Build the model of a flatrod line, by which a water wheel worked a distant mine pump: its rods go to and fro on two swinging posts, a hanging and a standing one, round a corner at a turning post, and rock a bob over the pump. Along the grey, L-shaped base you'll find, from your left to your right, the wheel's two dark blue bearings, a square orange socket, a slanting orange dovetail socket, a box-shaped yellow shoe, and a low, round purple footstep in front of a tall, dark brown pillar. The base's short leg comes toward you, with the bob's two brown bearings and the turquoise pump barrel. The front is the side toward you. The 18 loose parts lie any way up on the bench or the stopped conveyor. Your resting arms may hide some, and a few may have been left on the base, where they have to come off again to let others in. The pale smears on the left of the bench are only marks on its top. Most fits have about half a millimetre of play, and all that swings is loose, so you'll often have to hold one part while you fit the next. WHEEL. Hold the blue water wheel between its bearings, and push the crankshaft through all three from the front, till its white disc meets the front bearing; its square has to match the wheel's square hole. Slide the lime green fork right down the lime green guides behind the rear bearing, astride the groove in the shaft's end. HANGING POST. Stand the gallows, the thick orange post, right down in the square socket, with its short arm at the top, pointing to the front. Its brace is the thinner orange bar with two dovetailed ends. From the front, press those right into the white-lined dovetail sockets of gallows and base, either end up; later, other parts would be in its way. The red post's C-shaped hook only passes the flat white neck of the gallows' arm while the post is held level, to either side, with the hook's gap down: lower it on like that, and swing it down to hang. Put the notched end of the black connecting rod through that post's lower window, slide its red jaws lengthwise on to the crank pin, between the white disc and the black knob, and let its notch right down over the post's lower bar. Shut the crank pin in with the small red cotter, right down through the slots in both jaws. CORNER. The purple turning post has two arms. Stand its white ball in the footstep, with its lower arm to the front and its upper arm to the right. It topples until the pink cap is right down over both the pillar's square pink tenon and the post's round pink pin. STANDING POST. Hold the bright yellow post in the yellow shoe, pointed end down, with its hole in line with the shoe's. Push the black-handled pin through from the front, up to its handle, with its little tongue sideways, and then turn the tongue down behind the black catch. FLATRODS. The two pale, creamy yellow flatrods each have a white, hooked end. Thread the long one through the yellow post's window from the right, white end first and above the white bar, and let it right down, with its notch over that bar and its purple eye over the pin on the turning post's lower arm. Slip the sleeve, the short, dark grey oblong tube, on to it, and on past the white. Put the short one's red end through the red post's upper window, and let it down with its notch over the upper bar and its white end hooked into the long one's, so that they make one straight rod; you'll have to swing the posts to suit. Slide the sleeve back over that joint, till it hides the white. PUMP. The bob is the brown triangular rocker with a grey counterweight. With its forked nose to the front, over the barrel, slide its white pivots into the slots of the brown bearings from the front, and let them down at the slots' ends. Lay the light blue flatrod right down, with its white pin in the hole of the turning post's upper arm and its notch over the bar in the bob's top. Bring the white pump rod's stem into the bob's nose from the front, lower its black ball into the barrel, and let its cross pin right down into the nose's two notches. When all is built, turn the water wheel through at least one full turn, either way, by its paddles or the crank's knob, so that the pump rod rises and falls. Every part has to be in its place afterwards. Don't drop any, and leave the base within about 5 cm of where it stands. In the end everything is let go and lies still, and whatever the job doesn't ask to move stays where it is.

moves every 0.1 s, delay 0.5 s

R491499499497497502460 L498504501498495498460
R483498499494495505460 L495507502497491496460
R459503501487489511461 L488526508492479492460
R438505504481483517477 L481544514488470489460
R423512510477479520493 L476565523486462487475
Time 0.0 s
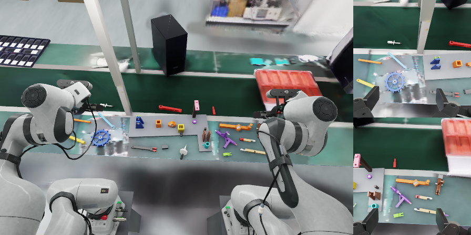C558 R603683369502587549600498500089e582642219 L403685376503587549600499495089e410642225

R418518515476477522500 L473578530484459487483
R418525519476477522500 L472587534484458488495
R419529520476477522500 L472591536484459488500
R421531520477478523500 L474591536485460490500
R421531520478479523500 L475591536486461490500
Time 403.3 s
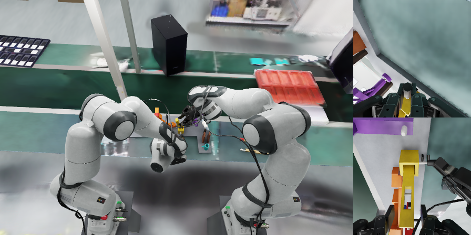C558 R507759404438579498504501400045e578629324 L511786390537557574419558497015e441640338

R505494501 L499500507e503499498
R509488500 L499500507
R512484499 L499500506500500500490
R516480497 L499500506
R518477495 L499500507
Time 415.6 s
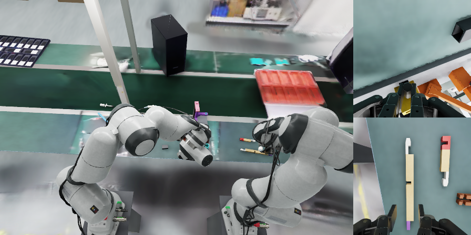C558 R639779368500600501517499599038e602621308 L510786395466563570410457496015e461649332

R499497500 L499499499500500503490
R499497500 L499499499500500503490
R499497499 L499499499500500503490
R499497499 L499499499500500503490
R499497499 L499499499500500503490
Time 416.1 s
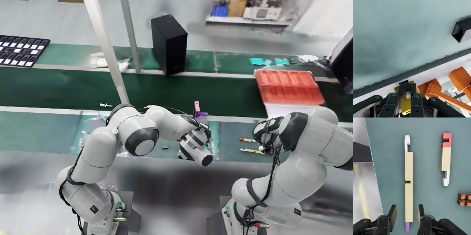C558 R640781368500600500517500599038e603622310 L510786395466563570410457496015e461649332

R499497499 L499499499500500503490
R499497499 L500499499500500503522
R499497499 L500499499500500503522
R499498499 L499499499500500503522
R499498499 L503500497499500502514
R499499498 L508500494
R499499498 L509500493
R498500497 L508500493
R498500497 L507499494
R499500498 L505497495
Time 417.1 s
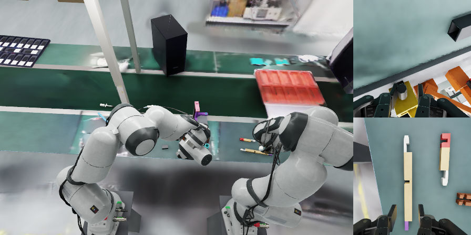C558 R640780369500600500517500599038e603622310 L508786396464561570411455494036e461650332

L502496497
L500497499
L499497500
L499497500
L499498500
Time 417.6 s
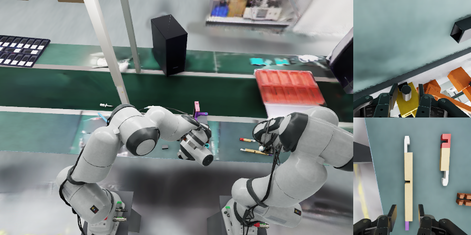C558 R640780368500600500517500599038e603622309 L510786395464562570411454495037e461650332

L499498500
L499498500
L499497500
L499498500
L499498500
L499498500
L500495498
L502493495
L504489490
L506486485
L506483480500498499508
L505481476499496498508
L496481475498485492508
L488482476496475487500
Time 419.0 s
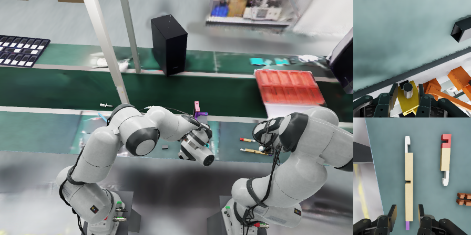C558 R640780368500600500517500599038e603622309 L511785395464562569411455495037e461650332

L479484481496466482500
L475487485497461479500
L471491489498457477500
L470494489498456477500
L471498489499456477500
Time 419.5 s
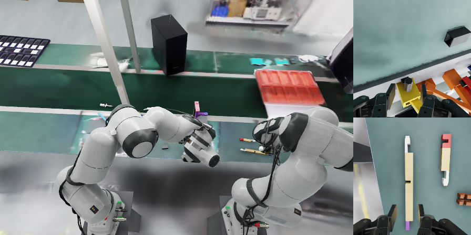C558 R640780368500600500517500599038e603622309 L513780387460566564410458488045e460647329

L471499489501456478500e472479497
L471501489502455479500e472479494
L471501489503455480500
L470503491504454481500
L469504492505453481500
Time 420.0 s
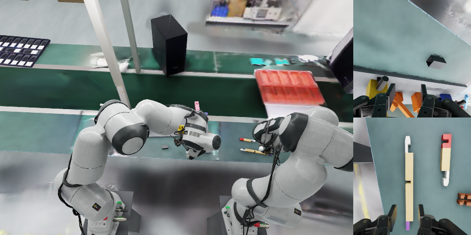C558 R640780368500600500517500599038e603622309 L504775381451579536421477444045e452640329

L470507493505455483500
L472509494505458485500
L478509494504467489500
L484508495504475492500
L492505496504485495500
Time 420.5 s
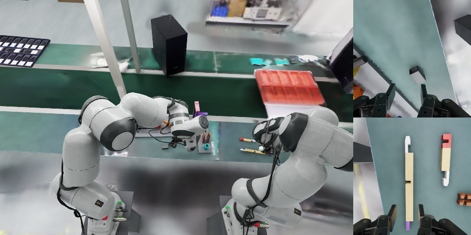C558 R640780368500600500517500599038e603622309 L494776377459591509462492408045e443634329

L497502498503491497500
L500500499503495498500
L501499500502496498500
L501498501502497498500
L500498501502497498500
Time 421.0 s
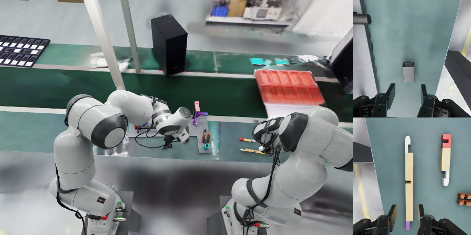C558 R640780368500600500517500599038e603622309 L485779375472596497505498400045e436630328

L499499501502498499500
L498499500
hold
hold
hold
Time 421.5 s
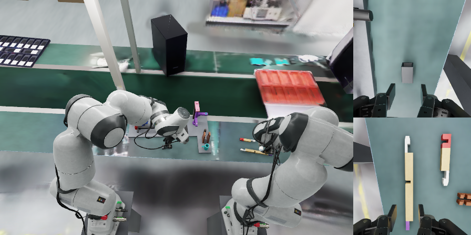C558 R640780368500600500517500599038e603622309 L485780375473596496509499400045e435630328

hold
hold
R500508500 L498509501
R500516501 L496517502500499500500
R500530501 L492529502
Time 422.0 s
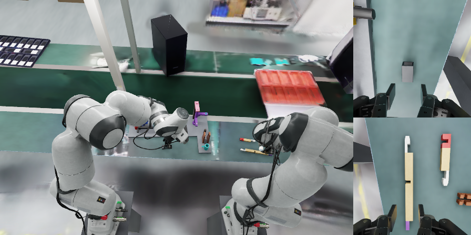C558 R640780368500600500517500599038e603622309 L485779375474597497511500401045e435630327

R500542502 L491541502
R501546503 L493543501
R502544504 L496542500
R503533505 L501531500
R503522505 L504520501
R503513505 L506511503
R502508505 L507507505
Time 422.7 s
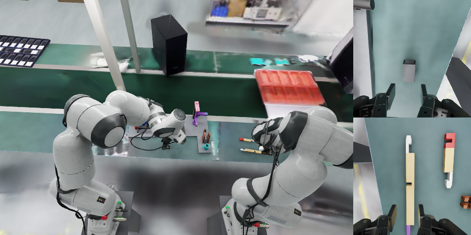C558 R639784368500600500516501599038e605624312 L481784375475597498513501401045e435631329

R501507504 L506506505
R501507504 L503506503
R501507502 L500506502
R500507501 L498504501
R500505500500500500462 L498501500499500500460
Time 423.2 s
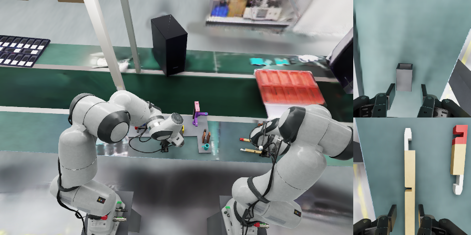C558 R640792368499600498516502599038e609629320 L480791374475597497513500401045e436635333

R500503501500500500462 L498499500500500500460
R500500501500499500462 L498497499500500500460
R500499501500499500479 L498498499500500500471
R500499501500499500484 L497499498500500500476
R500499500500499500484 L497499498500500500476
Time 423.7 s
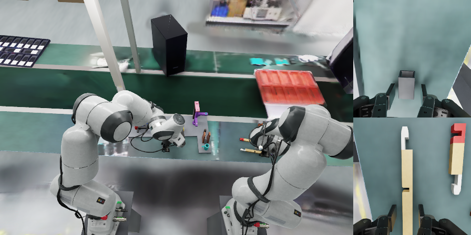C558 R640793368500600500517500599038e609629321 L481794375475597497512500401044e438636335

R500499500500499500484 L497499498500500500476
L497499498
L497499498
L497499498
L497499498
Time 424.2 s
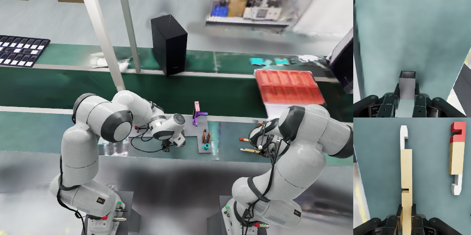C558 R640794369500600500517500598016e610630321 L481793375475597497512500401024e438636335

L497499498
L498498498
L498499498
hold
hold
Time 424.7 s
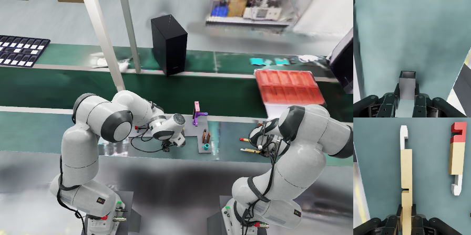C558 R640794369500600500517500599016e610630321 L481793375475597497512500401024e438636335

L502499500
L503499501
L503499501
L503499501
L503499501
L503499501
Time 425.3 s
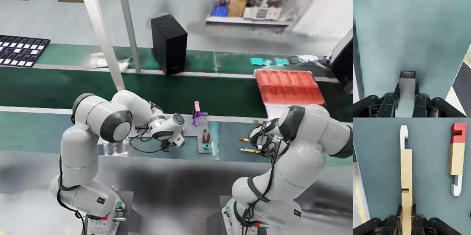C558 R640794369500600500516500599016e610630321 L480793375474597497512500401024e437636335

L503499501
L502499501
L502499501
L501499502
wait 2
L500489501
L500479501
L500460500
L497444497
R500489500 L501434496
R500479499 L506431496499501501490
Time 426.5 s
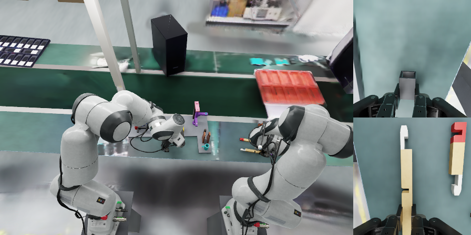C558 R640794369500600500517500599016e610630321 L481793375475597497512500401024e437635334

R492458494496499500490 L522430502502499499490
R485440489492497501490 L537430508504498497490
R473422485487495499490 L548432521507497494490
R465411483483495496490 L554434533510495493490
R458408485480494490490 L547444548512493491490
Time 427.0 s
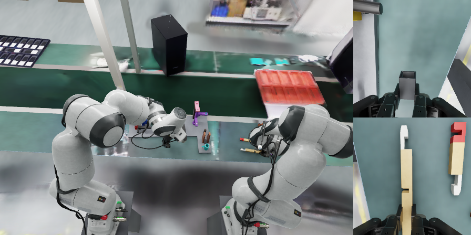C558 R640793369500600500517500599016e609629320 L483778377476597499513502401024e434629327

R456411488479492484490 L539453559512492490490
R452419495481490474490 L515472567509494492490
R451427502483489466490 L495486574505496495490
R450438509491487459490 L473504568502498497490
R451446516498485456490 L460516561
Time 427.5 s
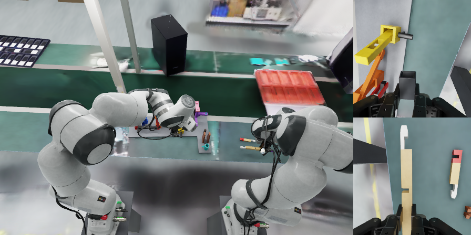C558 R632772366499599484510516598016e599620305 L497751386482598511517515403024e431622314

R455457522508483456490 L463521544498502499490
R457463525515481457490 L472520529497502500490
R460470529523480462490 L488515515498503500490
R460475531529478467490 L500510506498503500490
R460483533533476473490 L506508503499504500490
